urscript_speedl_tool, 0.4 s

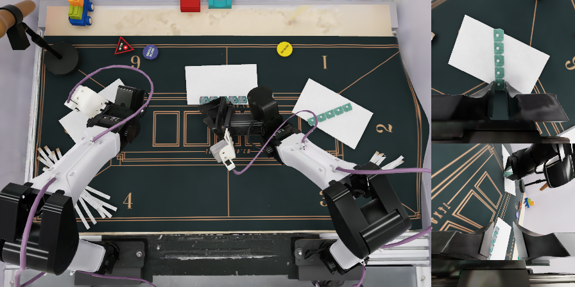R -23 737 166, -94 34 3, -28 -81 52, 50. L -288 790 165, -59 74 32, 47 -1 88, 23. Camera 813, 1 99 12, 100 -1 0

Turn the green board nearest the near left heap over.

speedl(in_tool([0.127, 0.002, -0.021, -0.21, 0.23, -0.61]), a=5) # right
rq_move(118) # right
speedl(in_tool([0.043, 0.002, -0.047, 0.01, 0.00, -0.01]), a=5) # left
rq_move(211) # left
